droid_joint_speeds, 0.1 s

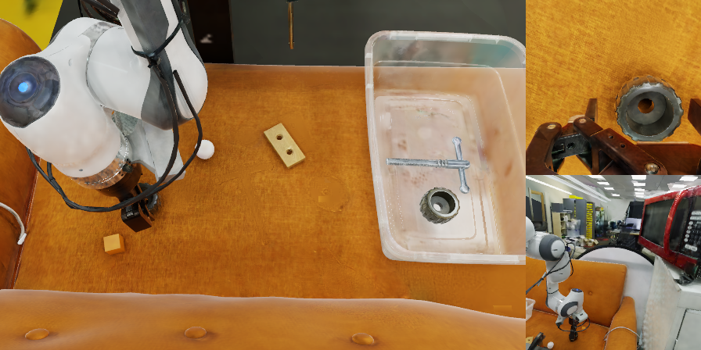R joints -12 81 0 -95 10 169 47, 478 -106 20, -11 6 -99, 94 34 -8, 84. Camera 769 104 675, -45 0 -89, 0 100 0

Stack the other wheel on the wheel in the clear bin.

[0.00, 0.02, 0.00, 0.01, 0.00, 0.02, -0.01, 0.50]
